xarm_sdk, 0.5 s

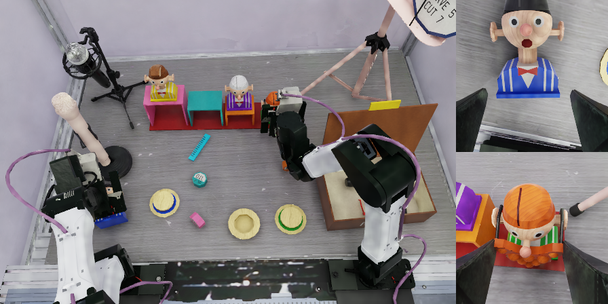R 446 -105 88, 97 9 -21, 8 -100 -4, 68. L 166 362 83, 46 12 -88, 25 -97 0, 86. Camera -167 13 957, 49 3 -87, -2 -100 -4
right.set_servo_cartesian([445.8, -104.6, 87.8, -168.5, -77.4, -6.4])
right.set_gripper_position(664)
left.set_servo_cartesian([165.7, 361.9, 82.7, 179.7, -28.3, 14.9])
left.set_gripper_position(839)

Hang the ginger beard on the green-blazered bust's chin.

right.set_servo_cartesian([446.5, -104.1, 82.6, -170.9, -76.7, -4.0])
right.set_gripper_position(323)
left.set_servo_cartesian([165.8, 361.9, 82.7, 179.7, -28.3, 14.9])
left.set_gripper_position(850)
